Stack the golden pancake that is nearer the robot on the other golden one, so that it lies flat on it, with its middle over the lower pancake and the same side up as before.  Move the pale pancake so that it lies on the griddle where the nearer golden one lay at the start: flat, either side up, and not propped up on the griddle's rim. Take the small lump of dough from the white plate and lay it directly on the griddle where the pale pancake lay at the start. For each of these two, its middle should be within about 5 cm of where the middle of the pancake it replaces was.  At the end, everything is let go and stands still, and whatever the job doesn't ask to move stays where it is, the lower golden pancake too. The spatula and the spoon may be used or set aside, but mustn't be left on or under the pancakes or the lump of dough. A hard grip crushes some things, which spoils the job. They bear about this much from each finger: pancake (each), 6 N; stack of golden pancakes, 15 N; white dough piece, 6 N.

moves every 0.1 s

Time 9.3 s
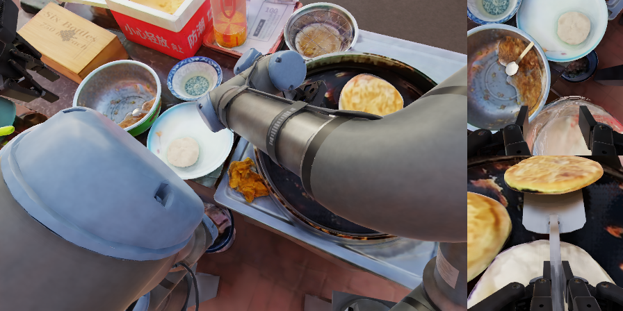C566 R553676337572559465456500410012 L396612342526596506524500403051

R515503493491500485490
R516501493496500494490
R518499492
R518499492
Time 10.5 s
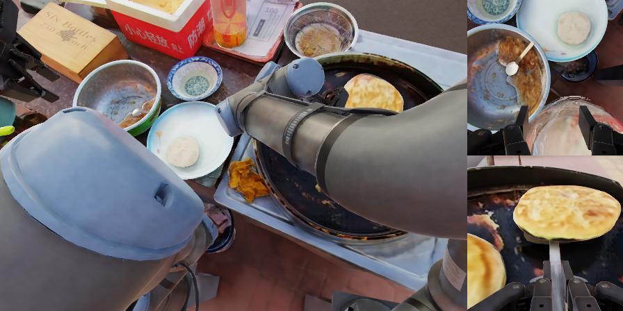C566 R568673331577550461456499410012 L396612342526596506524500403051

R488470507499500499490
R488467507
R492477505
R497490501
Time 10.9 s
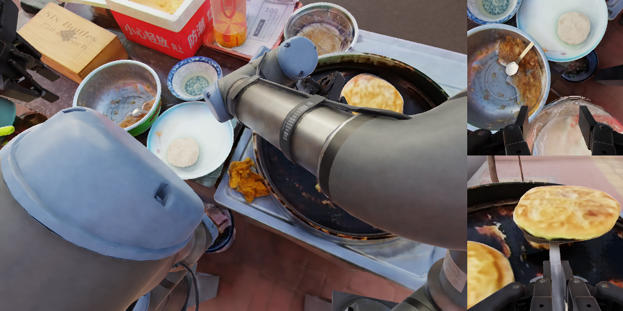C566 R565664333578549461456498410012 L396612342526596506524500403051

hold
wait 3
R496499514500497499490
R491499529500494499490
R486499547500490499490
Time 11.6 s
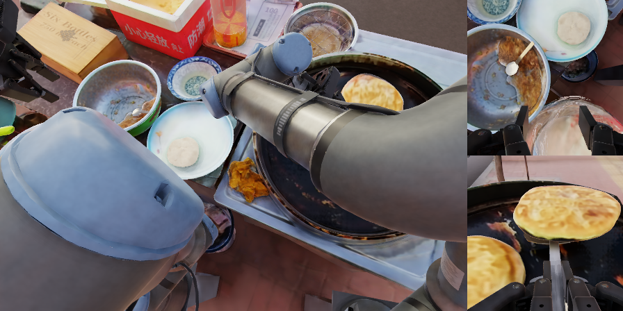C566 R564664337579549464459499409012 L396612342526596506524500403051

R484500551499489499490
R484501554500488499490
R485502553500488500490
R486503552501489501490
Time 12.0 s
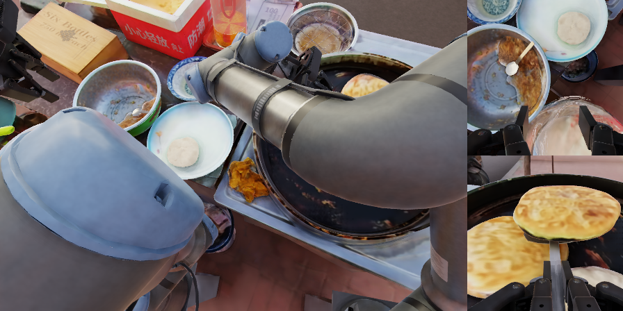C566 R557664358584549477474499403012 L396612342526596506524500403051

R486503551501489501490
R488503547502490503490
R491501544503490505490
R494495528505494514490
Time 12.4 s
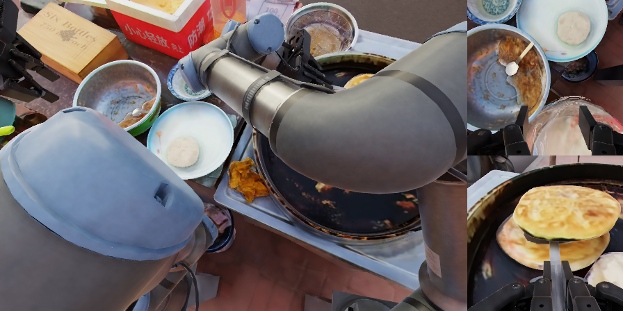C566 R553664375584554489486501401012 L396612342526596506524500403051

R497489515506497521490
R484489504504500518490
R470494505502500509490
R459499505
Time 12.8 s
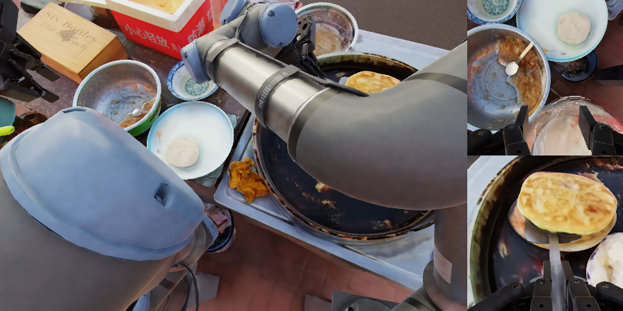C566 R546661378573568493487503401012 L396612342526596506524500403051

R460501504500500502490
R459501504
R459501504
R458501505500500501490
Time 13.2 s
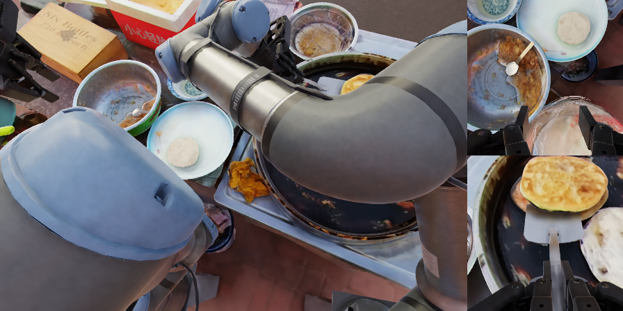C566 R531661379571570493487503401012 L396612342526596506524500403051

R459501505500500502490
R463493505499500505490
R468486506499500507490
R481473506498501511490
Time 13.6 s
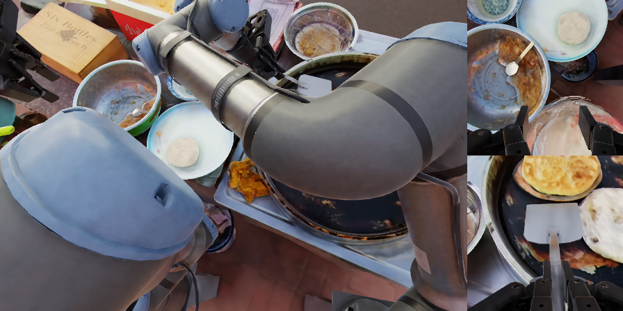C566 R519657381566574492486502401012 L396612342526596506524500403051

R492467506497502513490
R500475503497501510490
R500488502499500504490
hold
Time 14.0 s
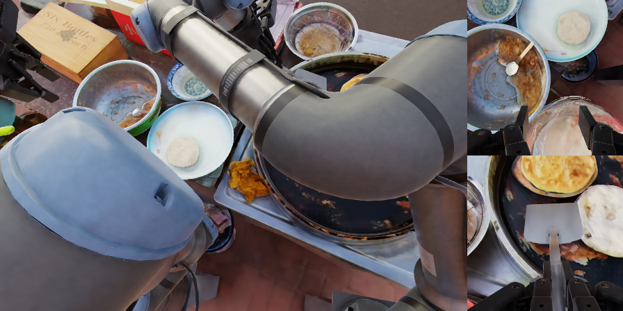C566 R518650382559580489485498401012 L396612342526596506524500403051

hold
hold
hold
R506492495501512503490
R513485490502523506490
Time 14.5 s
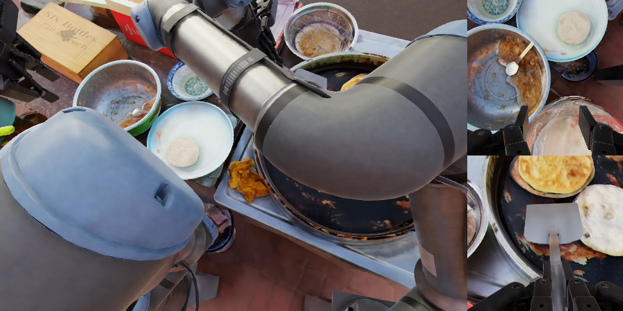C566 R519649381556581486478498402012 L396612342526596506524500403051

R524477480504536510490
R531474474505540511490
R538472467506544510490
R541474464507544509490
